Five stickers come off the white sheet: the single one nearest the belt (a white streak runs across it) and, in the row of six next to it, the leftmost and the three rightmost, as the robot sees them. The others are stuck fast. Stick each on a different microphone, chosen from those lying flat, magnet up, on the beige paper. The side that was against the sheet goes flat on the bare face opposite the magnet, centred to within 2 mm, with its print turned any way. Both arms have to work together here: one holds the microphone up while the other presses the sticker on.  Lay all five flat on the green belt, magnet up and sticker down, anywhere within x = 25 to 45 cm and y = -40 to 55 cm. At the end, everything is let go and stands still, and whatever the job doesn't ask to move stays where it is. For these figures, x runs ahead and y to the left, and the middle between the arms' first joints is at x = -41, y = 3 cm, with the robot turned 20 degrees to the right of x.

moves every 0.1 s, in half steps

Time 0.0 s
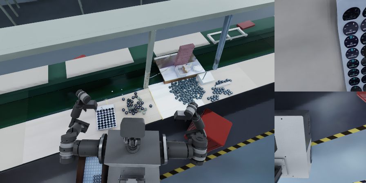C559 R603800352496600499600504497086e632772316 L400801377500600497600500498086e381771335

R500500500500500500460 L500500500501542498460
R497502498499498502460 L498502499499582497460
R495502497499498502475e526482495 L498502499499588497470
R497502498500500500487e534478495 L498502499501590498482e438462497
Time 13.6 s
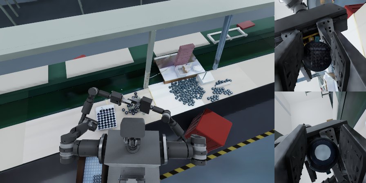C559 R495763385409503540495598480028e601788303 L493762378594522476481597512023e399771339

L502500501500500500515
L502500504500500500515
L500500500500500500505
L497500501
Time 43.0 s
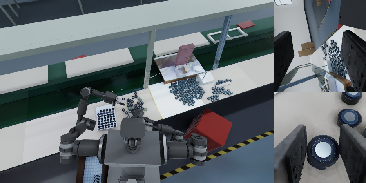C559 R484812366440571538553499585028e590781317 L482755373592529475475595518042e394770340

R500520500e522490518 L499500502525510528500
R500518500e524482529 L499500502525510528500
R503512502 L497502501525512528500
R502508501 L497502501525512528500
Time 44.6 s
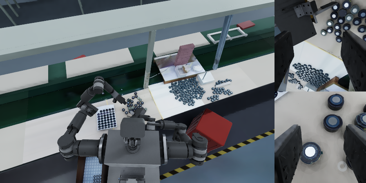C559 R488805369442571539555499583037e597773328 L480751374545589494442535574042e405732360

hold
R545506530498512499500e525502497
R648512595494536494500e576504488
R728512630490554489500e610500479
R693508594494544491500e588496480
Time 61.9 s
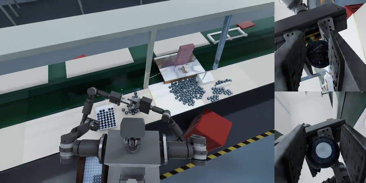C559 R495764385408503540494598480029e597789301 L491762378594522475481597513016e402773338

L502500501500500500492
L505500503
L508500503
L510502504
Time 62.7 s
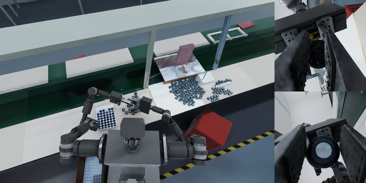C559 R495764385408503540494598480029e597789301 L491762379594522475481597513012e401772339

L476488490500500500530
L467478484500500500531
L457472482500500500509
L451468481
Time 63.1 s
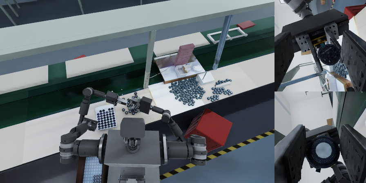C559 R495764385408503540494598480029e597789301 L485758376594522475481597513042e397773338

L471482489
L494496499
hold
hold
R493508493504498493490e501498503
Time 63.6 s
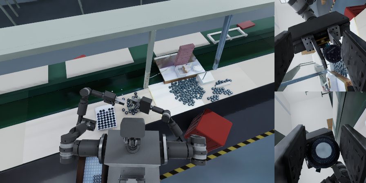C559 R495764385408503540494598480029e597789301 L481755374595521476481597513042e394773337

R469530474519490477490e497496512
R447558453536480457490e495490523
R438584440551474440490e493486534
R445604437565466430490e491482537
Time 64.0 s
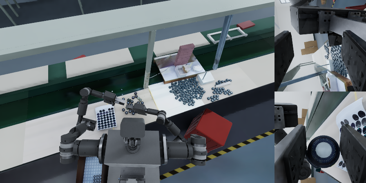C559 R483778374408527528532594514029e596787307 L481755374595521476481597513042e394773337

R462616441574462423490e489480540
R483616456576460423490e489478540
R503608473575460424490e487478539
R517588492571462431490e488478535
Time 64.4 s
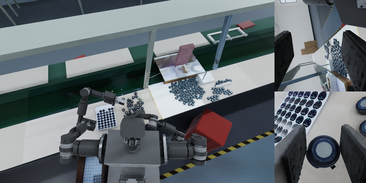C559 R480803365426561528559539571029e593783315 L481755374595521476481597513042e394773337

R523566500560468441490e489482529
R522542509546478456490e492486521
R515522507528486475490e495492511
R505506503508494491490e500496504
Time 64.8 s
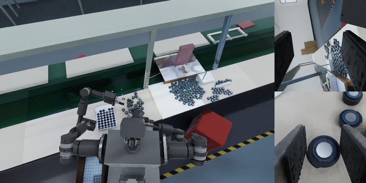C559 R484811366440571538553500585029e591780319 L481755374595521476481597513042e394773337

hold
hold
hold
hold
R500510500 L500502500511504512500
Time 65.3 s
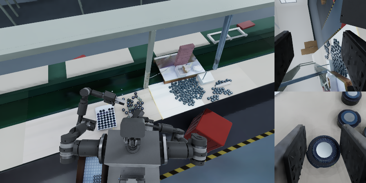C559 R484811366440571537553500585029e592779320 L481755374594524475479597514042e394771338

R500522500 L500502500521508523500
R500520500e517488518 L499500502524510526500
R502516501e520484524 L497502501525512528500
R503512502 L499500502525512528500
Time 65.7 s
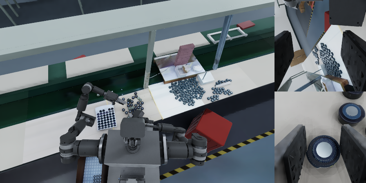C559 R484814367440571538553499585029e594778322 L481756374585546474463587533042e394762346

R500508500 L499500502525510528500
R500504500500500500514 L497502501526510526500
R500502500500500500508e508488517 L499500502526512526500
Re509486520 L499500502525512528500
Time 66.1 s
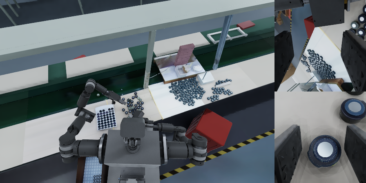C559 R484816366440571538553500585038e595777323 L480757374573565478451572550042e395753352

L499500502525510528500
R500486500 L499492502524510526500
R500470500 L496484502524510526500
R507452519500506500500 L498472503526512526500
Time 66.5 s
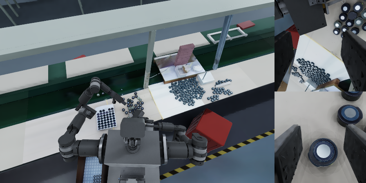C559 R485813366440571538553499585037e595776325 L480756375556582486443550566042e399741358

R517440537498512499500 L499462502525512528500
R523442550498514499500e497464538 L499456502525510528500e551430513
R525450558498514499500 L499454502526512526500e554434508
R516474536501508498500 L500474500515506514500
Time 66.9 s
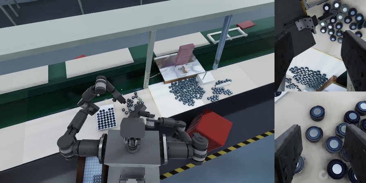C559 R490800378445572543561500579037e594769332 L480747375537593500442523578042e409726361

R502494508 L502494501
hold
hold
hold
R503504511498504499500e500494504
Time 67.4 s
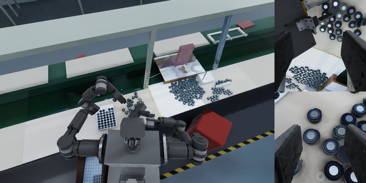C559 R490800378446572544562499578037e593768333 L480746375536593501442522579042e410724361

R512518541498510496500e499484513
R523530576496518495500e497474524
R538532606494528494500e494464529
R552526624494534494500e491456534
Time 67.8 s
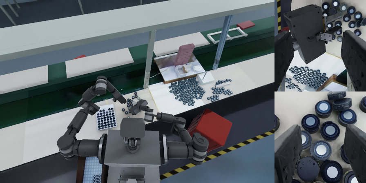C559 R495805394455575548573500569037e593764336 L480746375536593501442522579042e410724361

R561516630498534496500e492454532
R561504621499532497500e492458528
R555498598500528500500e492466521
R534494559502518501500e497478512
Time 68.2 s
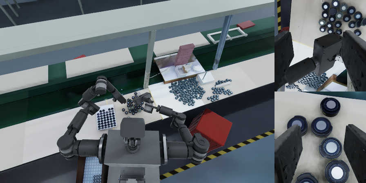C559 R509807420469576557588499548037e591755342 L480746375536593501442522579042e410724361

R512496522e500492504
R502498504
hold
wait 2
L499510502e503506499
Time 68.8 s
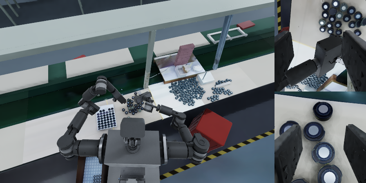C559 R510807421470576558588499547037e591754343 L480746375536593501442522579042e410724361

L502542508501500506500e505526496
L502580515503498511500e510552492
L503610514504496512500e511578486
L506634506506498513500e513596475
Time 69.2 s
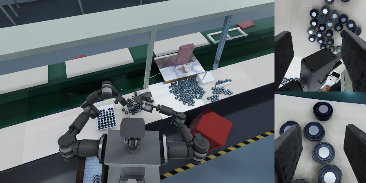C559 R510807421470576558588499547037e591754343 L479766378528596505439514578042e412738358

L508644495506502513500e517606466
L512644481507504511500e517608454
L516636467508506510500e516606444
L519620455509508508500e516598437
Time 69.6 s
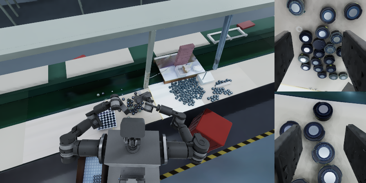C559 R510807421470576558588499547037e591754343 L482796374520598510441504581042e416760349

L520600449508508503500e514586436
L519576451506508501500e511568441
L515552460504506500500e510546454
L511530474e504528472
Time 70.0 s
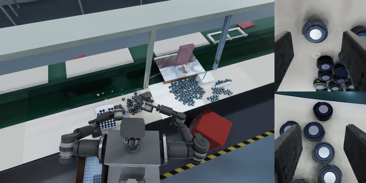C559 R510807421470576558588499547037e591754343 L486811365519597513445500584042e418773338

L504510490e502510489
hold
hold
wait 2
L502510504
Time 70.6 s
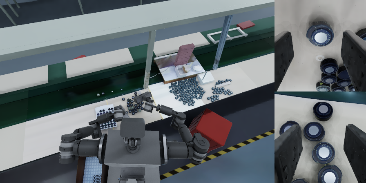C559 R510807421470576558588499547037e591754343 L486811364520597513446500584042e418774337

L506522509
L506526509
L503518507e485492512
L502516504e485492512
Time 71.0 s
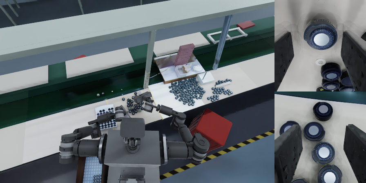C559 R510807421470576558588499547037e591754343 L488816365521597513446500584042e417774337

L504516505
L503512502
L500508500
L500504500
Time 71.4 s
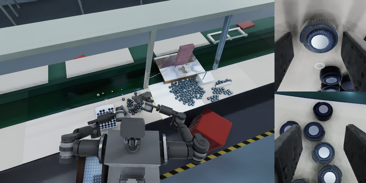C559 R510807421470576558588499547037e591754343 L489818366521597513446500584042e416774337

hold
L500502500500500500480
L500502500500500500480
L500500500500500500493
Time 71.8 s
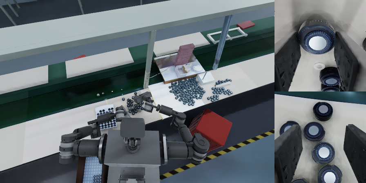C559 R510807421470576558588499547037e591754343 L489818366521597513446500584029e416774338

L500500500500500500493
L500486500500500500493
L500472500
L481454512500494500490
L464438524500488500490
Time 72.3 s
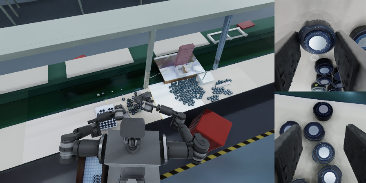C559 R510807421470576558588499547037e591754343 L487813367520597513444500583029e416772339

L452440531502486501490e479472529
L446446534502484501490e469472530
L441450538500484500490
L441452538500486500490
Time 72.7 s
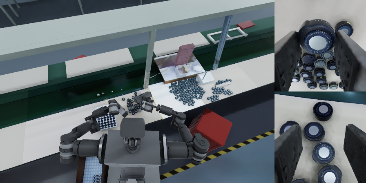C559 R510807421470576558588499547037e591754343 L476800374518597516435500576029e412767345

L441452538500484500490
L441454538500484500490
L466474521500492500490
L492494505e486490508
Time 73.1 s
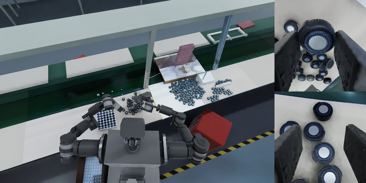C559 R510807421470576558588499547037e591754343 L464792381516597518428499569029e407762348

Le490494505
hold
hold
hold
L491508511500496500490e490498501
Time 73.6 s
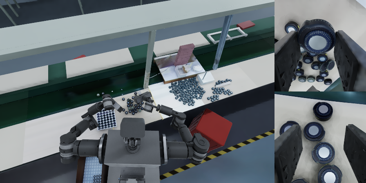C559 R510807421470576558588499547037e591754343 L464792381516597518428499569029e405762348

L465528542496486502490e468496502
L427552579493472503490e444490503
L384568611493458503490e422484501
L342572628494450501490e409478498
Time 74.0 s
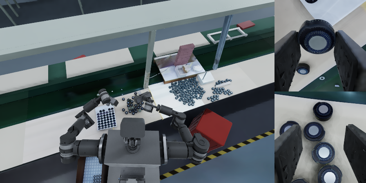C559 R510807421470576558588499547037e591754343 L445804401510598517413501549029e392759349

L308564630500446500490e405472493
L286554617503446502490e409468488
L291536594506450501490e421468486
L325518565507460500490e438474485
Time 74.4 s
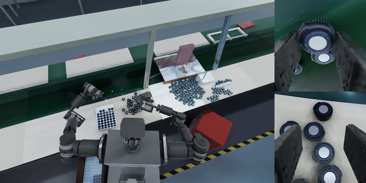C559 R510807421470576558588499547037e591754343 L401815424502598522401500513029e375754346

L391508536507476500490e464484489
L459502512503492499490e486494496
L494500501
hold
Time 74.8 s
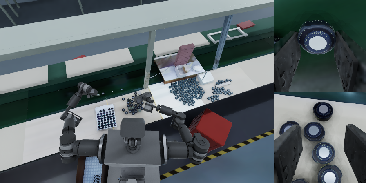C559 R510807421470576558588499547037e591754343 L391815427501597524400500506029e370752345

hold
hold
L500512500
L500524500
L500516500
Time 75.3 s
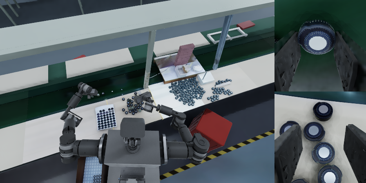C559 R510807421470576558588499547037e591754343 L392817427501597524400500506029e370752345

L500512500e489488503
L500514500e487486502
L497512501
L499506502
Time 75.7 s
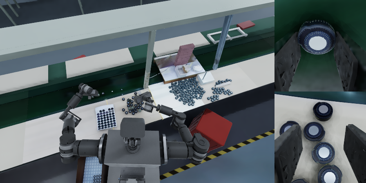C559 R510807421470576558588499547037e591754343 L392820427502597524400500506029e369751345

L500502500500500500514
L500500500500500500514
Le486482503
Le486478503
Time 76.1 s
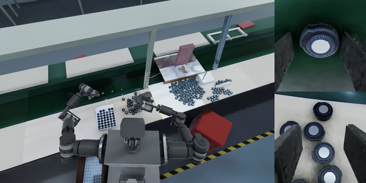C559 R510807421470576558588499547037e591754343 L392820427502597524400500507042e368750345

L498484499
L500468500
L519444484497502505490
L537424467493504512490
